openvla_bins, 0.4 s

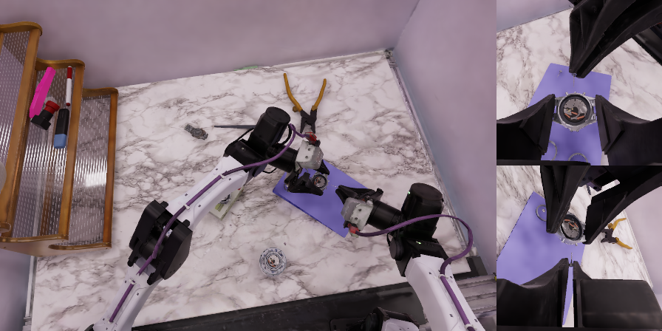R 225 61 805, -76 -40 52, 27 -91 -32, 5. L 182 38 816, 92 40 5, -36 86 -36, 49. Camera 891, -1 -39 -92

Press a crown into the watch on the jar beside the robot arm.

128 128 128 128 128 128 0 128 128 128 128 128 128 24
